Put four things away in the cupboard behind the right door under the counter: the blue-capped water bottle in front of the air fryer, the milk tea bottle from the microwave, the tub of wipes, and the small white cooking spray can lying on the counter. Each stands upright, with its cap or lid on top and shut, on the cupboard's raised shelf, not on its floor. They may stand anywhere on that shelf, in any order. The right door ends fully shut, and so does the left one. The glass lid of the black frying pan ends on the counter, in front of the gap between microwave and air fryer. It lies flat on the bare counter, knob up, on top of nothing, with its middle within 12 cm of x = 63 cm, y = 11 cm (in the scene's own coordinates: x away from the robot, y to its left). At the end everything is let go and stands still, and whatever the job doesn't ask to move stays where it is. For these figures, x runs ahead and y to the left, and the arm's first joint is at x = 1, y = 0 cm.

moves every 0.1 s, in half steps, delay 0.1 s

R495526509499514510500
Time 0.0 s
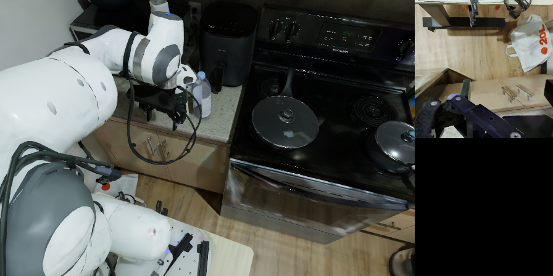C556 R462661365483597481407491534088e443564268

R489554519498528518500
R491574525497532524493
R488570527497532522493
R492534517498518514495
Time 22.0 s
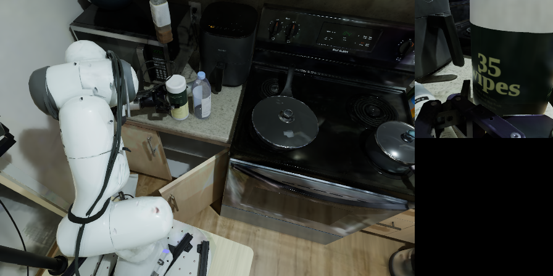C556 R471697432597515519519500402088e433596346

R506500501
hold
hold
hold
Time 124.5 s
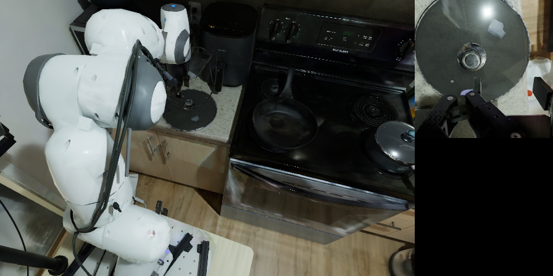C556 R474682426500600500457500410066e456571317

hold
hold
hold
hold
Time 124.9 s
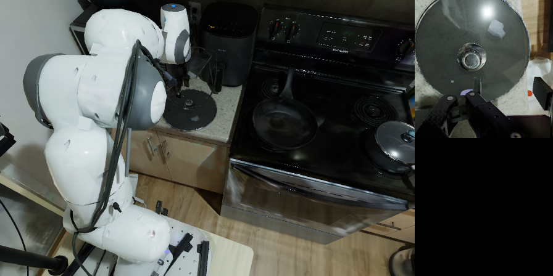C556 R474682426500600500457500410066e456571317

hold
hold
hold
hold
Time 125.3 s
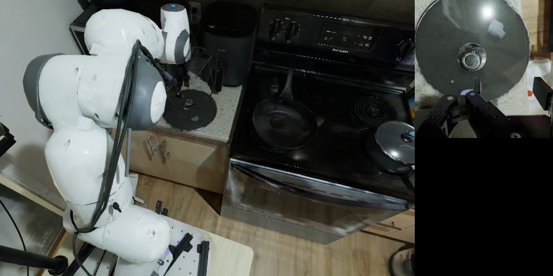C556 R474682426500600500457500410066e456571317

done
